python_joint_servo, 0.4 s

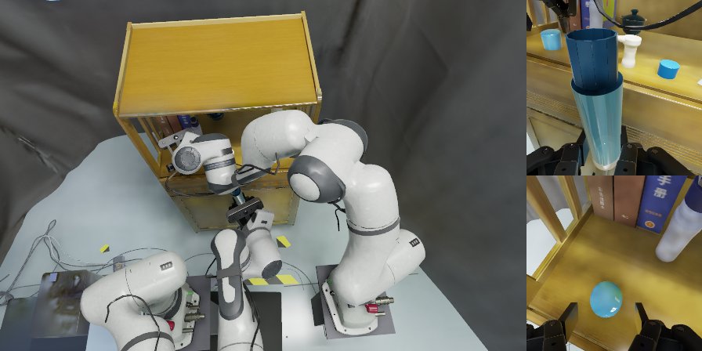R joints 26 32 25 -108 -68 155 79, 478 247 50, 50 22 -84, 41 -91 0, 64. L joints 21 -75 -121 -160 -33 166 -95, 331 56 -7, 87 27 -43, 34 -94 10, 34. Camera -138 -15 1081, 46 -2 -89, -8 -100 -2
right.servo_j([0.456, 0.553, 0.441, -1.885, -1.190, 2.701, 1.371])
right.gripper.move(0.064)
left.servo_j([0.370, -1.305, -2.110, -2.793, -0.568, 2.895, -1.665])
left.gripper.move(0.034)

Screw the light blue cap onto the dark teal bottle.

right.servo_j([0.489, 0.638, 0.401, -1.806, -1.236, 2.711, 1.394])
right.gripper.move(0.060)
left.gripper.move(0.000)
